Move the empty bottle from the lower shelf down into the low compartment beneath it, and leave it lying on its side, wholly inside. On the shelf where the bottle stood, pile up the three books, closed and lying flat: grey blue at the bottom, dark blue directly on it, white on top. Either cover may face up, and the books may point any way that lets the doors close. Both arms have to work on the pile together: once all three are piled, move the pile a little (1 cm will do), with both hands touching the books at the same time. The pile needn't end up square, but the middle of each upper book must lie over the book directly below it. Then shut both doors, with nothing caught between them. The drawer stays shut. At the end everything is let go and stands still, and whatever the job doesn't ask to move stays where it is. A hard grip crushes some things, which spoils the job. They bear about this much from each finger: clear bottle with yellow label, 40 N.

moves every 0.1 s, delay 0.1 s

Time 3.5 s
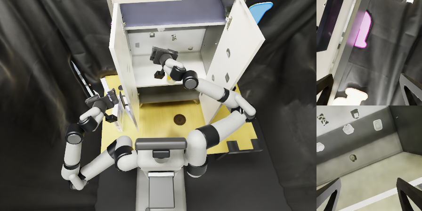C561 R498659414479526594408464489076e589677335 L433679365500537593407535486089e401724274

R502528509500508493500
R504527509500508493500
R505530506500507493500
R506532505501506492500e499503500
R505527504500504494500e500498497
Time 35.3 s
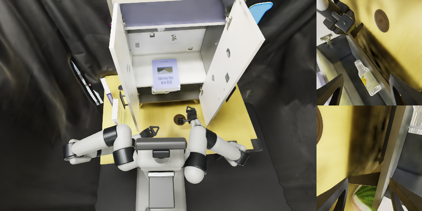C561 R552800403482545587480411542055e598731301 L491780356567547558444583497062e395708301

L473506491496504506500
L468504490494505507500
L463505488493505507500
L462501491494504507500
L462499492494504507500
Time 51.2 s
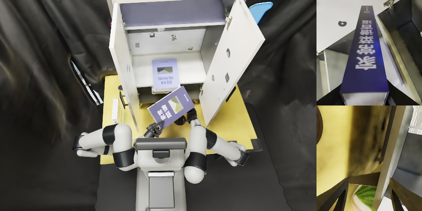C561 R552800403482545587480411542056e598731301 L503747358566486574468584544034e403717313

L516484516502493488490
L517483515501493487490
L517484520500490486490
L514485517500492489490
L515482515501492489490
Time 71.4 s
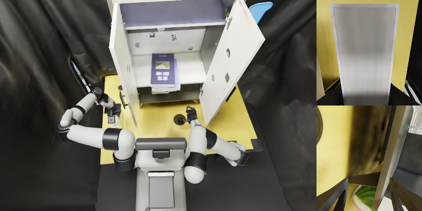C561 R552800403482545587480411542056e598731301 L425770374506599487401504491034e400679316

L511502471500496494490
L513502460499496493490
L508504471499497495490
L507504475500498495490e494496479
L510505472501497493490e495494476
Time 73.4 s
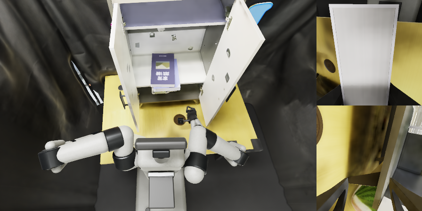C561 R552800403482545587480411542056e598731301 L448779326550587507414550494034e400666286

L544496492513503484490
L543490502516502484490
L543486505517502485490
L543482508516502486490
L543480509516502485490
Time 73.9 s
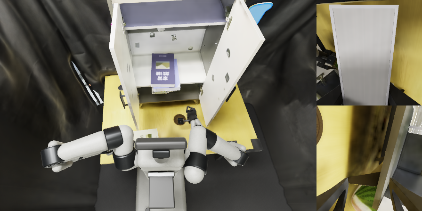C561 R552800403482545587480411542056e598731301 L463777329564572528423563512034e398670288

L532484504510502488490
L530482504509502488490
L533479508512502487490
L530481507511502488490
L531478507510501486490
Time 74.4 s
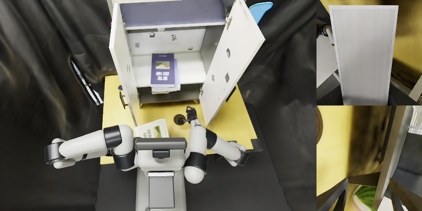C561 R552800403482545587480411542056e598731301 L475771336572556542432568527034e397676292

L533475510512499484490
L537471512514498481490
L535472510513498480490
L532475511512497480490
L533474512512497480490e504540527
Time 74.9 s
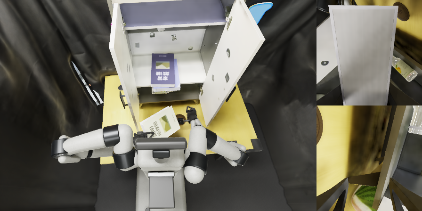C561 R552800403482545587480411542056e598731301 L487761345577529556444574537034e396687299

L526480504508500485490e504526520
L528482502506501487490
L531481506506499486490
L535478508506498484490
L536476506505498484490
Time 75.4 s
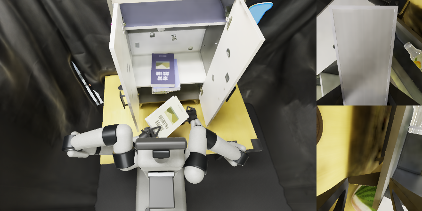C561 R552800403482545587480411542056e598731301 L499754352577506563458579544034e398702309

L534477508504497485490
L534475510504496485490
L524479504504498489490
L524475510502495487490
L527469521500490484490
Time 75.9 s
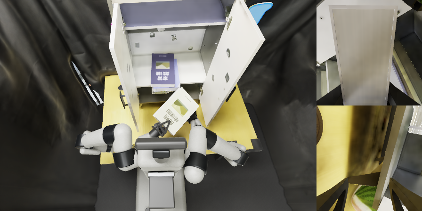C561 R552800403482545587480411542056e598731301 L512747358572490568469584545034e405719316

L529460530499487480490
L526457528499488480490
L517463531497487482490
L512465533496487483490
L506465534496487484490
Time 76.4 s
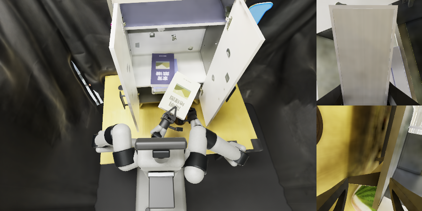C561 R552800403482545587480411542056e598731301 L521734376550481584481593532034e418735322

L502466535495487485490
L496471532495488487490
L493474528495489488490
L493479521496491491490
L490481521496492492490
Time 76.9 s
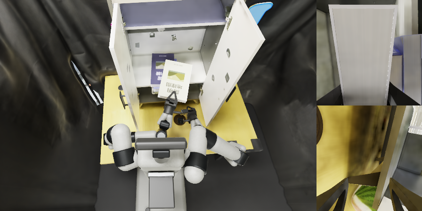C561 R552800403482545587480411542056e598731301 L518723396525488596494599514034e430741328

L487480523496492494490
L480477524494491494490
L480475519495492495490
L488477507500495496490
L492483503503497497490e504503500
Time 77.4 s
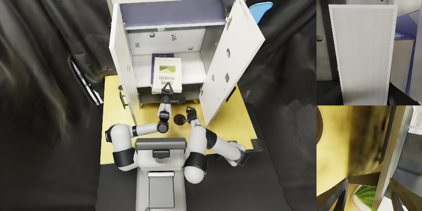C561 R552800403482545587480411542056e598731301 L510720407512502599497600499034e432740332

L493489503502497497490e504506497
L495499503502496497490
L500505501503497498490
L503506499504498499490
L501497498506498498490
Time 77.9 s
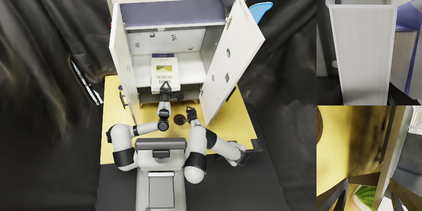C561 R552800403482545587480411542056e598731301 L507723409507505600498600495034e434741331

L501494498506498498490
L501496499506498498490
L500498500505498499490e507512492
L500499499504498499490e507512491
L501501498504498499490
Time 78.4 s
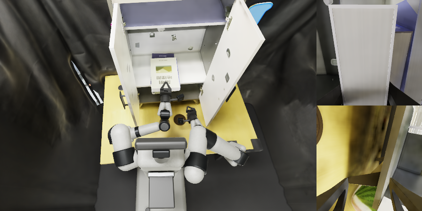C561 R552800403482545587480411542056e598731301 L507725410504503600499600497034e436744330

L501503499504499499490
L501501498503499499490
L501499498
L501498497
L501499497
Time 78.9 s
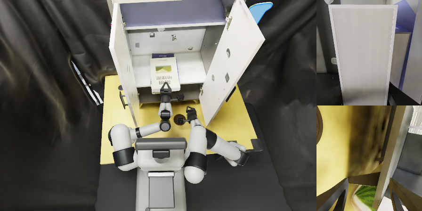C561 R552800403482545587480411542056e598731301 L507726411503501600499600499034e437746329

L501498497
L501498497
L501499498
L501499498
L501498498
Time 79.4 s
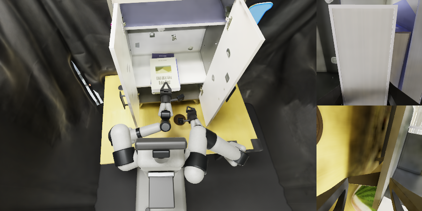C561 R552800403482545587480411542056e598731301 L507726411502501600500600499034e438746328

L501498499
L501498500
L501498499
L501498499
L500498500
L500498500
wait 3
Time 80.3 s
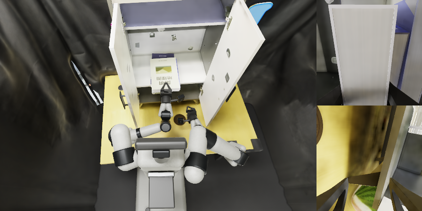C561 R552800403482545587480411542056e598731301 L508726410502500600500600500034e438747328

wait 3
R500500500500500500533 L500499500501500500529
R500500500500500500533 L500499500501500500529
R501501500500500500521 L500501500500500500526
L499507501497500500507
L499509501496500500500
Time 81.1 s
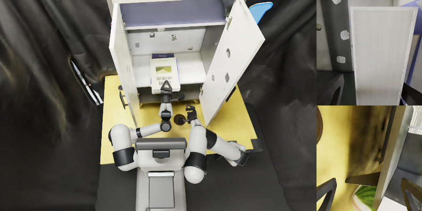C561 R552800403482545587480411542088e598731301 L508724410502496600500600504061e438746328

L499507501497500500500
L500507501497500500500
L500506490498501501500
L501505478498503501500
R490492502501499500500 L503504467499505501500
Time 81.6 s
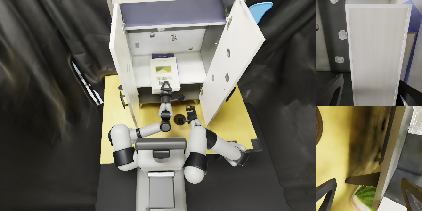C561 R552800403482545587480411542088e597732301 L508724408503498600500600502062e437746328

R481483504503499501500 L503505465499505501500
R474474507505498502500 L501505474499504500527
R472473506506498502500e495510496 L500503484499502499527e495505488
R474471507507498502500e494511496 L499499489500501499516e497505491
R483482504504499502500 L501500492
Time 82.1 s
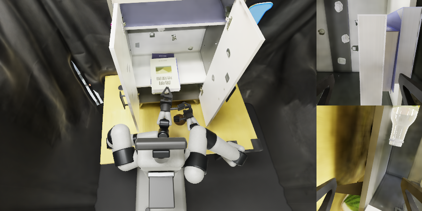C561 R542790406478538590481408534088e596733300 L509724396509498600500600502087e433747324

R484487500504499502500 L501495496499502499500
R480480500506499502500 L502490498498502498500
R473472501508498504500 L502484499498502497500
R480478502506498503500 L502489500499502498500
R483479501507498503500 L502486500499502497500
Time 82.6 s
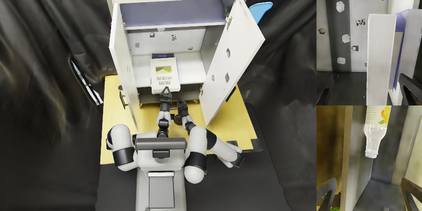C561 R531781406474529592485404525088e594737300 L508721395511500599504600500088e432747323

R480473501509498503500 L502485500499502497500
R474466500510497505500 L501482501499502497500
R482475501507498503500 L501486501e499492510
R484474501508498503500 L501493505500499499500e502493510
R481470501509498503500 L501498510500498500500
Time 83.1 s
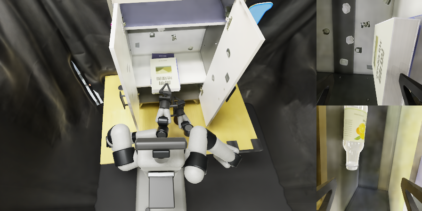C561 R522770406469517594489402514088e591740300 L508714395513500599508600498088e433745326

R476464500510497505500 L501502512500497501500
R485475501507498503500 L500502509
R488478500506498502500 L501502511499499500500
R485476499506498502500 L500501517498500500500
R487480508505499502500e491509505 L500500521498500501500
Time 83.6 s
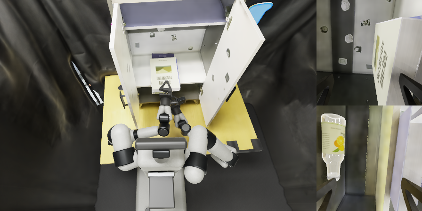C561 R514759405465505593494400503088e589742301 L509714400511502599510599497088e435744329

R494489519e490509509 L500499521
R499498520499501499500 L500500521500500502500
R500499517 L500500521
R499498515 L500500520
R500500515 L499499520501499501500
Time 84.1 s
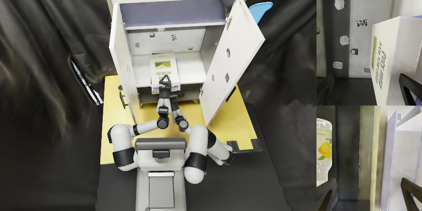C561 R510755411464502593496400500088e585745305 L508714410511506599509599493088e435743332

R501500516498501500500 L499499519502498501500
R501500517 L499499519504497501500
R501501517 L499500518505497500500
R501500517 L499500518504497500500
R501500520498501499500 L499500507503498500500
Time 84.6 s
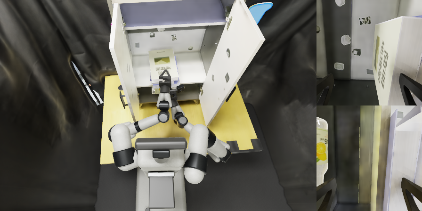C561 R510755418465502593496400501089e582747308 L508713419508502600508600497088e438743334

R501501521497501499500 L501501497
R501501516 L501501494
R502501513 L502502491500501500500
R502501512 L501502489
R502501513 L501503488500502500500
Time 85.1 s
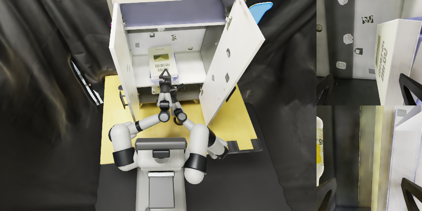C561 R509755425465504593496400502089e580747313 L508713418507500600509600500088e439743333

R503501511 L501504491
R503501508498502499500 L501503492
R503501507 L502502491
R502501507 L500502491
R502501506 L501504492
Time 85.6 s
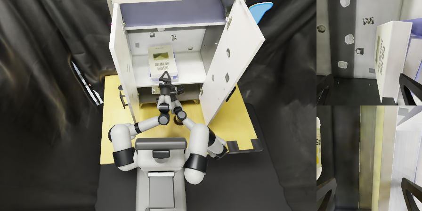C561 R509755427465505594496400503089e579747314 L508713415508499600509600500088e437743332

R503501506 L501503495
R503501505 L501503497
R503501505 L500503498
R503501504 L500503498
R503501504 L501503498
